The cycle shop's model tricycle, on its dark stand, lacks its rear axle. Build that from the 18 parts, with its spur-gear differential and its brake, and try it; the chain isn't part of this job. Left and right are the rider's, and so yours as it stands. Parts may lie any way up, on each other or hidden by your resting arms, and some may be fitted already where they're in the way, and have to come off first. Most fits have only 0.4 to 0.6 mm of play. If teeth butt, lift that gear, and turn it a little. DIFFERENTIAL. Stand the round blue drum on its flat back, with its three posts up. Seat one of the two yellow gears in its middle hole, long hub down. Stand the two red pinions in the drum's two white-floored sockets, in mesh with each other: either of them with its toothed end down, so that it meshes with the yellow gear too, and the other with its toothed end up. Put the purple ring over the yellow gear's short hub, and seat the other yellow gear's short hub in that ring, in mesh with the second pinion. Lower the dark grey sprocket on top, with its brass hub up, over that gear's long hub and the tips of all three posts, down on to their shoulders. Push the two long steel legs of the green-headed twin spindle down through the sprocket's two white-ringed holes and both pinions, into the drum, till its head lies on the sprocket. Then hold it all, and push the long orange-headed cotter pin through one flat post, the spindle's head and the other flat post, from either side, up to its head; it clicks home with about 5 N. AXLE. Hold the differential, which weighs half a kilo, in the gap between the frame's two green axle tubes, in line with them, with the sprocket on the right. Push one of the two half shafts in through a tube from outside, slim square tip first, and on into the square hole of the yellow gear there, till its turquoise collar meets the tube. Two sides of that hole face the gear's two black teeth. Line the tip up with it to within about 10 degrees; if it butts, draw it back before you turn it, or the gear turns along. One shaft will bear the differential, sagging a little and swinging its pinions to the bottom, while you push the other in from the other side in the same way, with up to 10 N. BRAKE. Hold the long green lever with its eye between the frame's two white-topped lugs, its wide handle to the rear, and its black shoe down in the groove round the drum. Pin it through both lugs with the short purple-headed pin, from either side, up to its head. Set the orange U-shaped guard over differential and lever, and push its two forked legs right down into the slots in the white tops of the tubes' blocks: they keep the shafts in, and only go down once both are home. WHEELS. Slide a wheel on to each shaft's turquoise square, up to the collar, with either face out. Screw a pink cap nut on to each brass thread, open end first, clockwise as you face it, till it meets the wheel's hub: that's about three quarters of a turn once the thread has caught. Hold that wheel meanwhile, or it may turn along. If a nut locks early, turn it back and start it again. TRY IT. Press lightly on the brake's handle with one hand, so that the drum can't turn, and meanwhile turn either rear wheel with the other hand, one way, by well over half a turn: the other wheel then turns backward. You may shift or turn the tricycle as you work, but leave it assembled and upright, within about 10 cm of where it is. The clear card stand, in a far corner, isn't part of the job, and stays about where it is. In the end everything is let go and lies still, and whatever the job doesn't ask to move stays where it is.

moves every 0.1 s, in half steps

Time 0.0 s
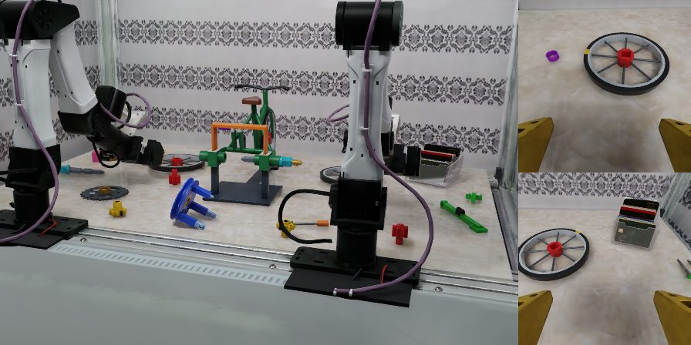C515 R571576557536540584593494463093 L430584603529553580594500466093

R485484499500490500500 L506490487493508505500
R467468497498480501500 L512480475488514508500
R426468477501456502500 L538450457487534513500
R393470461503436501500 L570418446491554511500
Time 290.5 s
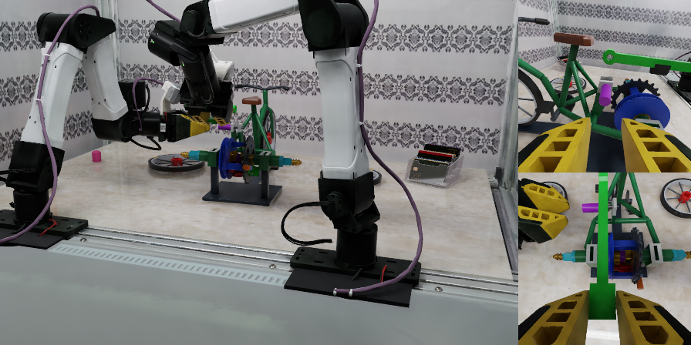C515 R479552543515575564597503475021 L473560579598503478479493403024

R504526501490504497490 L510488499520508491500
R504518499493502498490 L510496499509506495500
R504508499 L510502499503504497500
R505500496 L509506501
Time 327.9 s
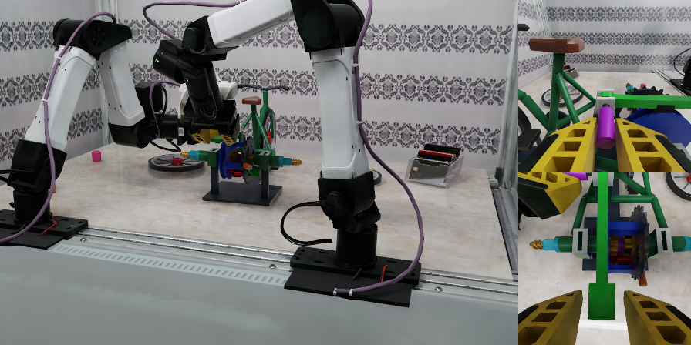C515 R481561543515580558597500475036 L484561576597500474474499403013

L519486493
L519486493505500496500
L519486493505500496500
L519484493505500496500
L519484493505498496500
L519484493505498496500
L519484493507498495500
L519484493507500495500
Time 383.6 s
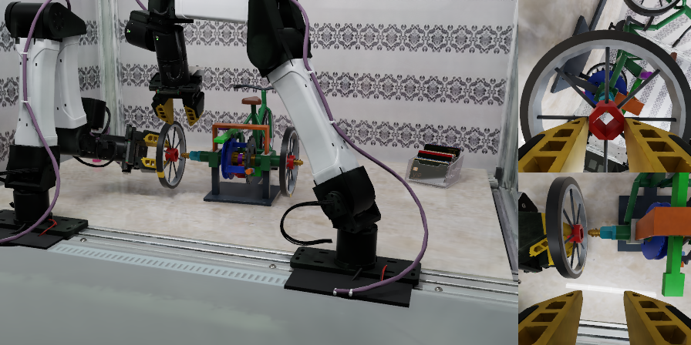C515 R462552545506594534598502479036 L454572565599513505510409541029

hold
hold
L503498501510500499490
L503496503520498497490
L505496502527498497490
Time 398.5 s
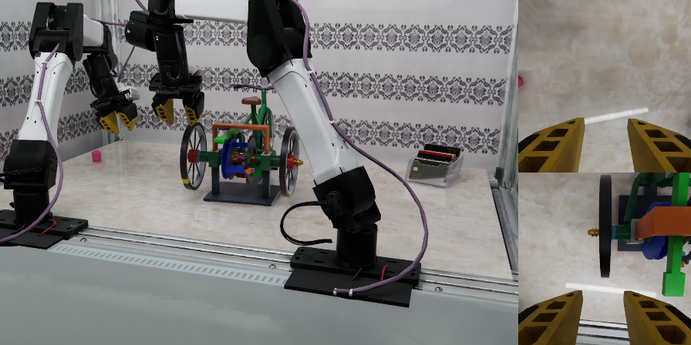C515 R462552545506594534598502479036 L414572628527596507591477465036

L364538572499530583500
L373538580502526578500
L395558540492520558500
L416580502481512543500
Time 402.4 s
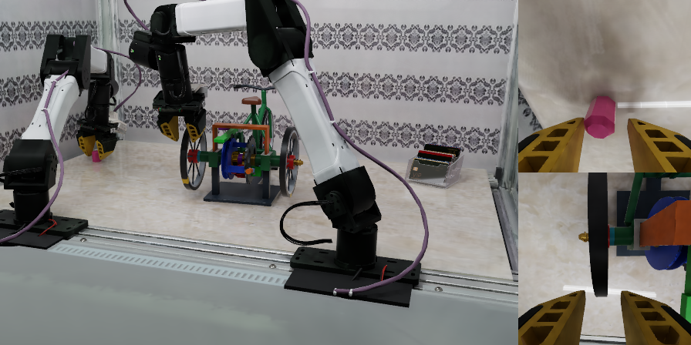C515 R463561548508594532597500477030 L393593638486599502589513457036

R505512515502500499500 L500492517510496499500
R505512513 L500492517512496498500
R505510513 L499492515510496499500
R506510511 L498492513510496499500
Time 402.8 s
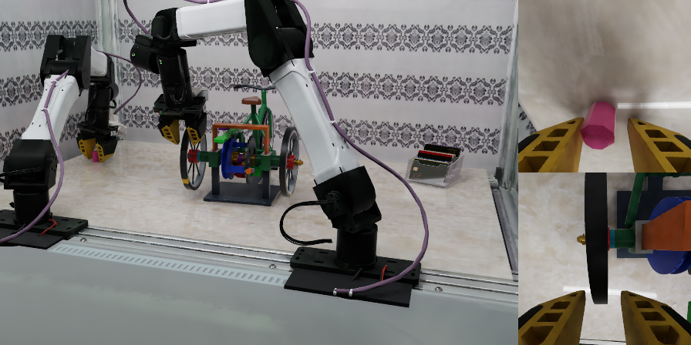C515 R464563549508594532597500476030 L393594638486599502589513457036

R505506509 L500484517511496501500
R505502509 L501484516511496501500
R505500509 L501480516511496501500
R505500507 L500480517510496499500
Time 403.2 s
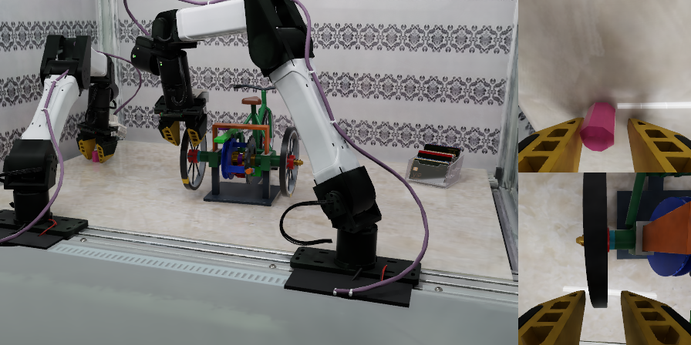C515 R464564549508594533597500476030 L393595638486599502590513457036

R505500507 L500482517510496499500
R503500503 L501482515510498499500
L503482514508498499500
L501484510506498500500
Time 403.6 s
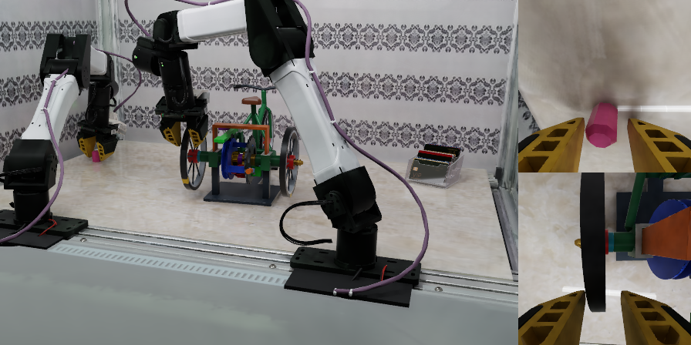C515 R464564550508594532597499477030 L393593639486599505590514459036

R501496502 L499492504
R501496502
R501496502
R501496502
R501496502
R501496502
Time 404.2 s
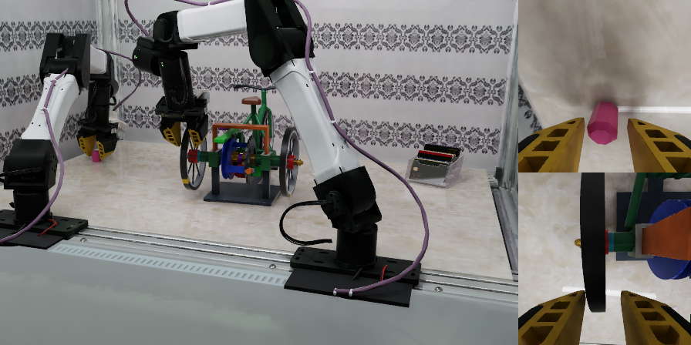C515 R464564550508594533597499477030 L393593640486599505590515460036

R501496502
R501496502
hold
hold
R500496500
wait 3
R498496501
R498496501
R492496501 L502502499
R485496501 L504502501
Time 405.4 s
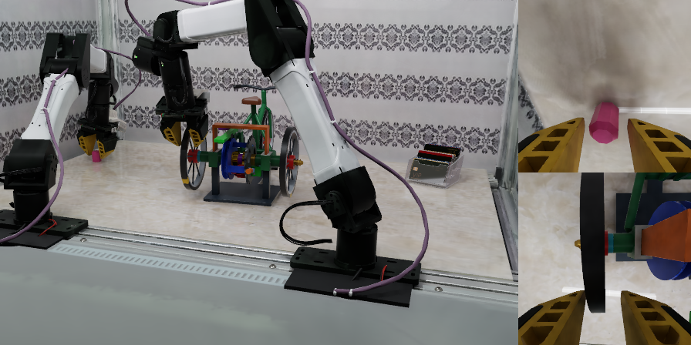C515 R464563550508594533597500477030 L393592640486599506590515460036

R485498501 L504502501500502500500
R489504499
R496514495 L502504499
R496516495497500497469 L501504497498502501464
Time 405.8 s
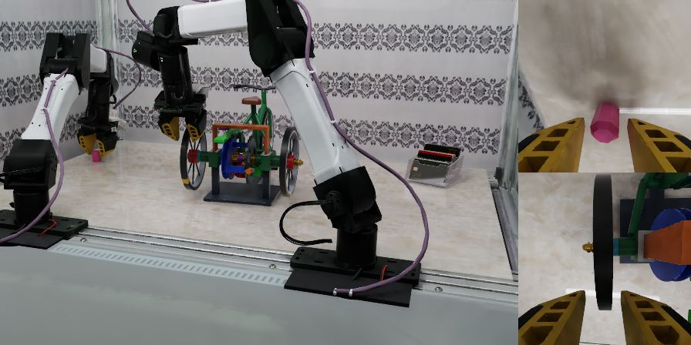C515 R463562551506593535597502477021 L393592640486599506590515460029

R496516495497500497469 L501504497498502501464
R496516495497500497489 L501504497500502500477
R496516495497500497488 L502504499500502500477
R496516495497500497488 L501504497498502501477
R496516495 L501504496
R496516495 L501504497
R497514497 L501504497
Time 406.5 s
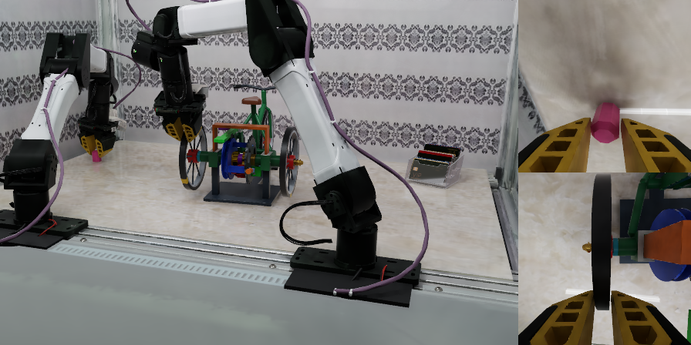C515 R463562551507593535597502476012 L393592641486599507590515460024

R497514497 L501504497
R497514497 L501504497
R499514496 L502504499
R499512496 L502504499
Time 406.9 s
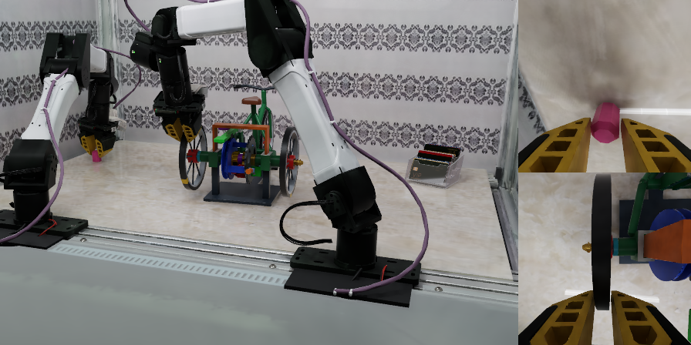C515 R463562551508593536597501476012 L393592641486599507590515460024

R499512496 L502504499
R499512496 L502504499
R499512496 L502504499
R499512496 L502504499
R499512496 L502504499
R499512496
R499512496
R499512496
R499512496
R499512496
R499512496
R499512496
R499512496
R499512496
R499512496
R499512496 L503482497499498496490
R499512496 L506460494498498494490
R499512496 L524452473493492479490
R499512496 L539456448484488467490
R499512496 L568468404471482447490
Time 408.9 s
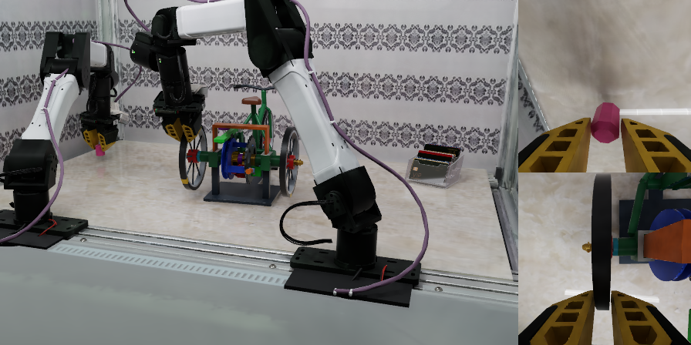C515 R463562551508593536597501476012 L396588640494600506591508460024

R499512496 L589458378465476430490
R499512496 L608444355461470418490
R499512496 L619426355463468411490
R499512496 L624422358463464407490
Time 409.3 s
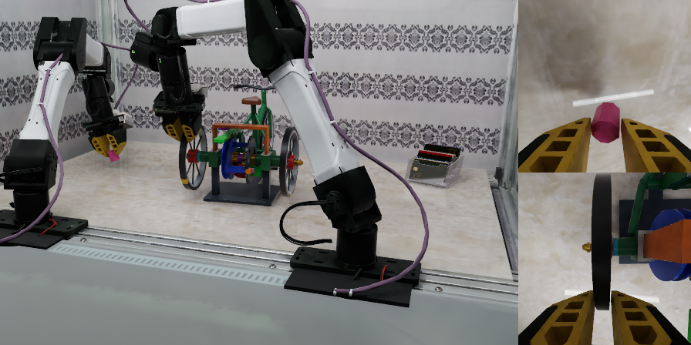C515 R463562551508593536597501476012 L411586618527595486591470471024

R499512496 L626426361462462403490
R499512496 L625430366462462401490
R499512496 L626430376463460400490
R499512496 L624426387466460402490
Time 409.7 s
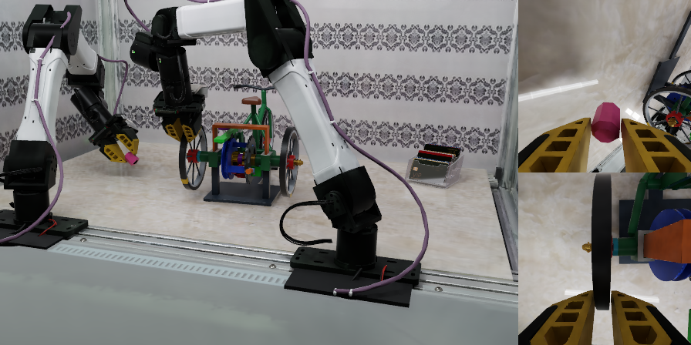C515 R463562551508593536597501476012 L427582593566570473573431498024

R499512496 L624424394468458401490
R499512496 L618424400468462407490
R499512496 L611426400467466412490
R499512496 L585428433477474428490
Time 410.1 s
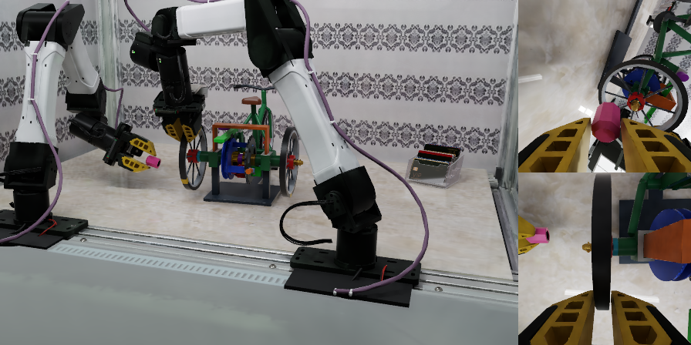C515 R463562551508593536597501476012 L444578572590537475542413524024

R499512496 L561430462485478439490
R499512496 L540432494494484451490
R499512496 L529438498496488459490
R499512496 L523442498499494466490
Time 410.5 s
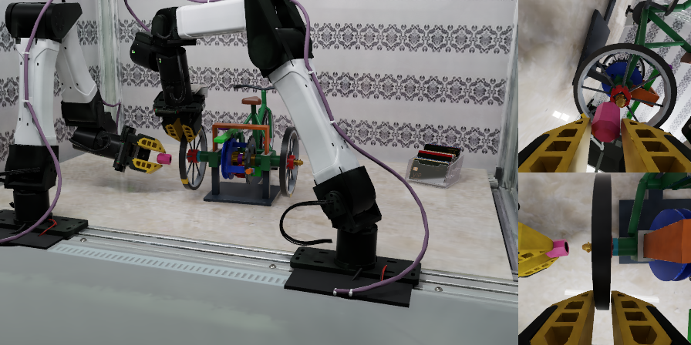C515 R463562551508593536597501476012 L450575567597520484525409533024

R499512496 L519448493500498470490
R499512496 L515448495502500474490
R499512496 L512450492504502475490
R499512496 L511454490505504479490
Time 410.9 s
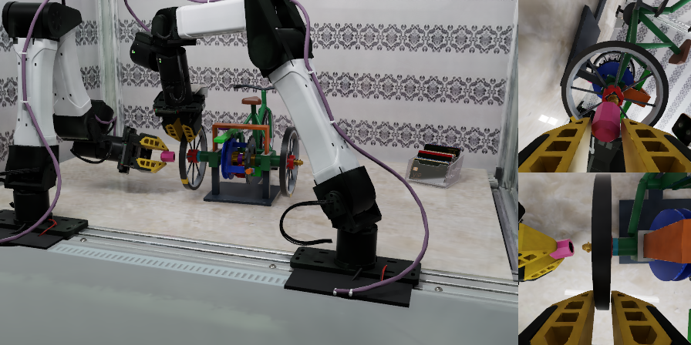C515 R463562551508593536597501476012 L452574566598513488516409537024

R499512496 L510464486504506482490
R499512496 L510482492502508487490
R499512496 L509494501502508489490
R499512496 L504490501506508492490
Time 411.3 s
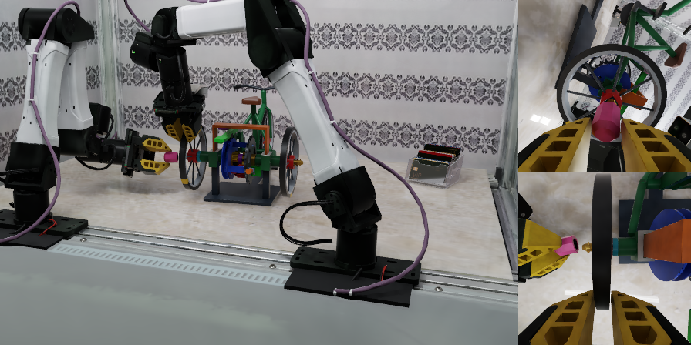C515 R463562551508593536597501476012 L453575567599508488512410541023

R499512496 L502484495508508493490
R499512496 L502472493512508492490
R499512496 L502474493510510492490
R499512496 L501480491509510495490
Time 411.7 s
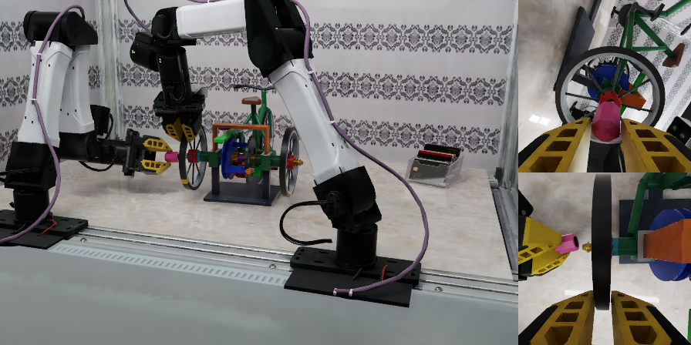C515 R463562551508593536597501476012 L454574567599507488511409540023

R499512496 L501484489507508495490
R499512496 L499486492505506496490
R499512496 L500488494505504496490
R499512496 L499492496
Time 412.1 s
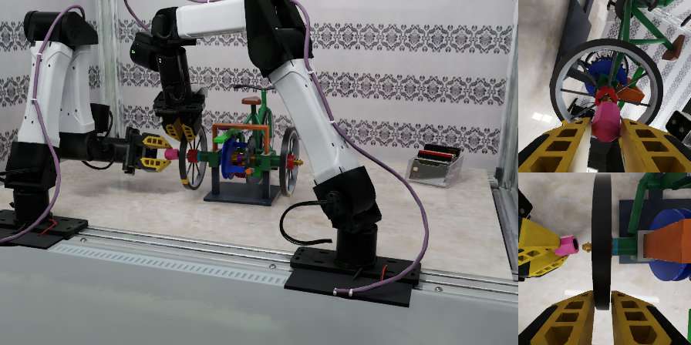C515 R463562551508593536597501476012 L454572567599505485510408537023

R499512496
R499512496
R499512496 L499506498
R499512496 L500506500
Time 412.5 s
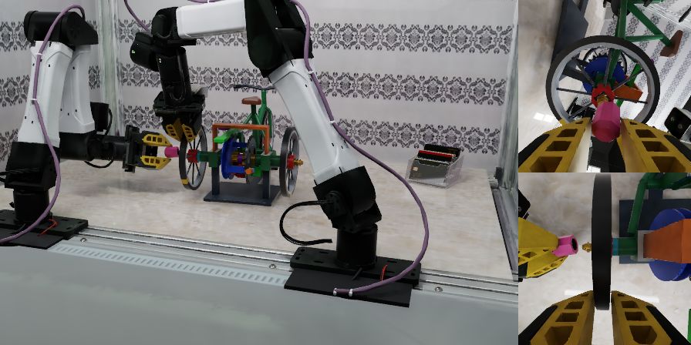C515 R463562551508593536597501476012 L454572566599505484510407535023

R499512496 L500508500
R499512496 L499508498
R499512496 L499506498
R499512496 L500502500
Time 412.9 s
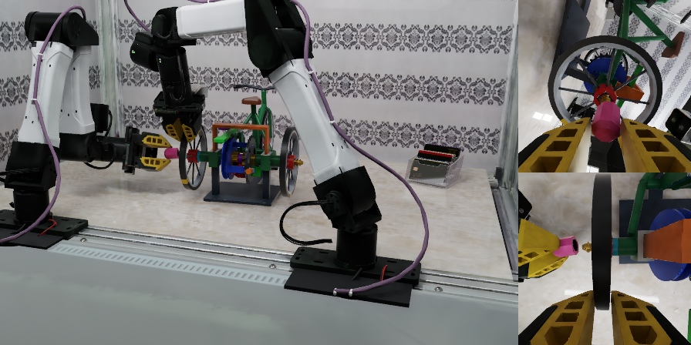C515 R463562551508593536597501476012 L454572566599505484510408537023

R499512496
R499512496
R499512496
R499512496 L502504499500500500508
R499512496 L503508497
R499512496 L506502498
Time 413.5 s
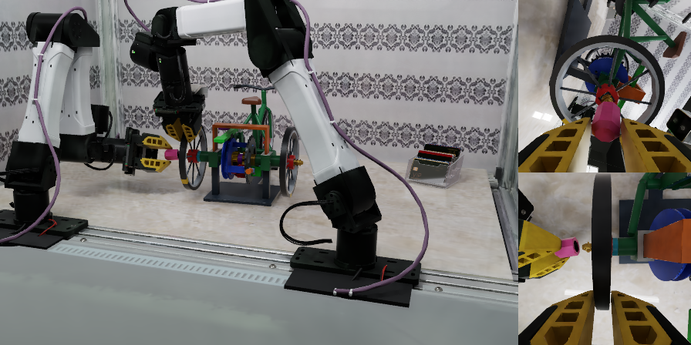C515 R463562551508593536597501476012 L454573566599505484510408538024

R499512496 L508494499504502501500
R499512496 L509494501504502499500
R499512496 L507498502502500499500
R497512497 L506500504
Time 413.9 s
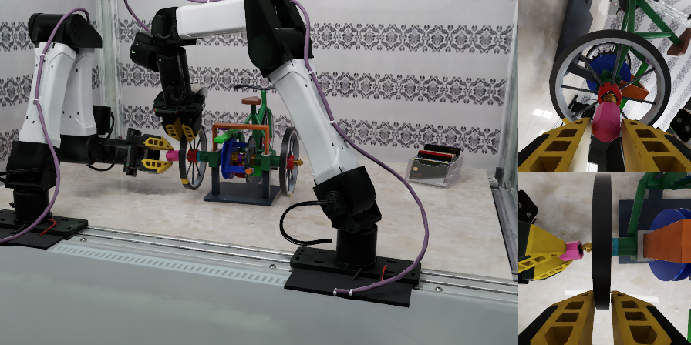C515 R463562551508593536597501476012 L455573565598504482511408538024

R499512496 L506504504500500500500
R499512496 L508496506502500499500
R499512496 L510488509506500500500
R499512496 L510490509506500498500
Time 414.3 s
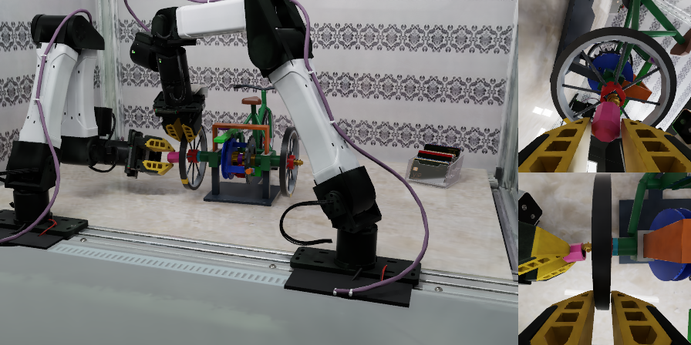C515 R463562551508593536597501476012 L456574564598504481512409539024

R497512497 L510494509
R497512497 L510492509
R499512496 L511492509506500498500
R499512496 L513492508
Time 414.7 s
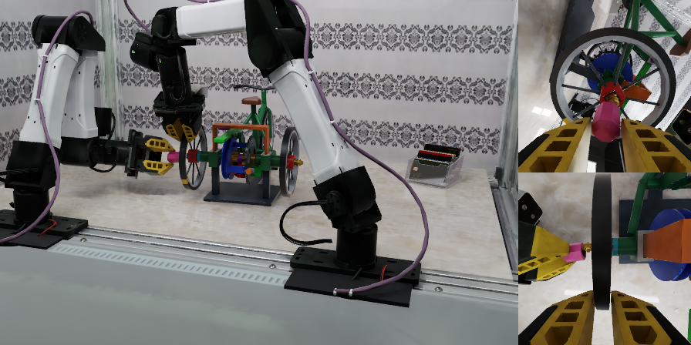C515 R463562551508593536597501476012 L456574564598504481511409539024

R499512496 L513490508506500498500
R497512497 L515490507506500498500
R497512497 L515488507508500497500
R499512496 L515488507510502499500
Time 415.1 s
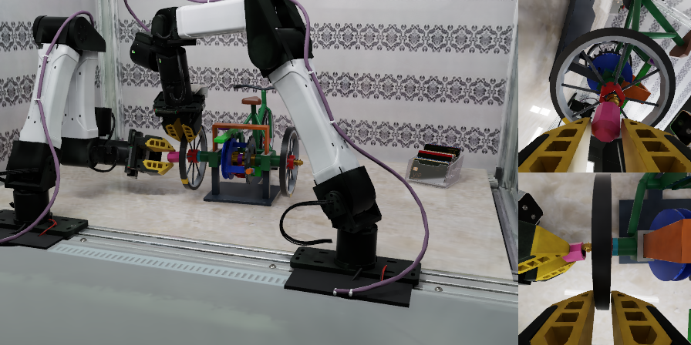C515 R463562551508593536597501476012 L456574564598504481512409541024

R497512497 L515488507510502499500
R499512496 L515488507510502499500
R497512497 L515488507508502499500
R497512497 L515488507508502497500
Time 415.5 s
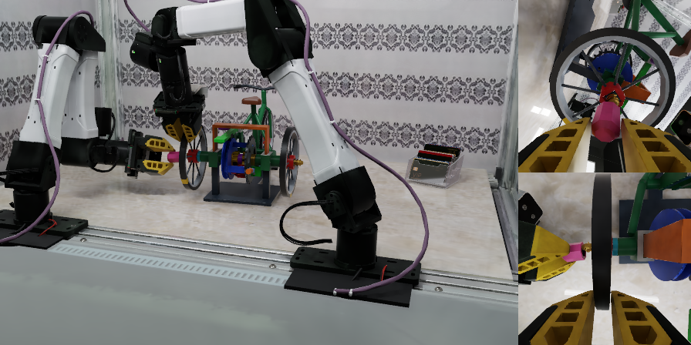C515 R463562551508593536597501476012 L456574564598504481512409540024

R497512497 L515488507508500497500
R497512497 L515488507508500499500
R497512497 L515488507510502499500
R497512497 L515488507510502499500
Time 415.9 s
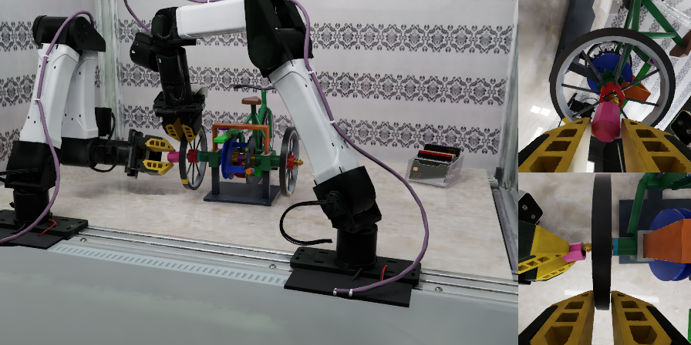C515 R463562551508593536597501476012 L456574564598504481512409540024

R497512497 L515488507510502499500
R497512497 L515488507508502499500
R497512497 L509490507508500499500
R497512497 L505494509508500499500
